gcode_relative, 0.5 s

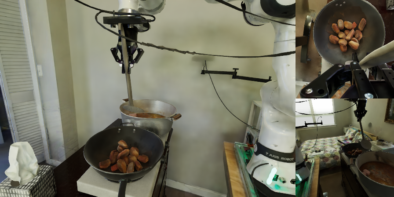R 588 134 475, -5 18 -98, 98 20 -1, 20. Camera 287 678 537, 34 -90 -27, -93 -36 4

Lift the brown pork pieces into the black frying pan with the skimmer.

G91 G1 X-12.2 Y-76.4 Z-82.4 A-12.4 B-1.9 C4.3 S0.0
